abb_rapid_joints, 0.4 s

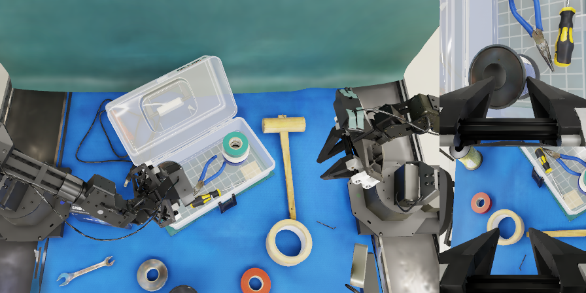R joints -12 -46 36 20 64 -10, -12 -223 303, -19 63 -75, 97 1 -24, 33. L joints -17 3 35 54 52 -74, 21 102 101, 55 -34 -76, -80 -46 -38, 35. Camera -282 2 1018, 40 -2 -91, -2 -100 2
T_ROB_R: MoveAbsJ [-11.6,-46.2,35.9,20.4,64.1,-9.8], vmax, fine, tool0;
T_ROB_R: g_MoveTo 32.6;
T_ROB_L: MoveAbsJ [-17.2,3.3,35.3,53.6,52.0,-74.4], vmax, fine, tool0;
T_ROB_L: g_MoveTo 34.7;

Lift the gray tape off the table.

T_ROB_R: g_MoveTo 33.3;
T_ROB_L: MoveAbsJ [-25.0,-5.7,35.8,47.3,55.7,-76.4], vmax, fine, tool0;
T_ROB_L: g_MoveTo 35.8;
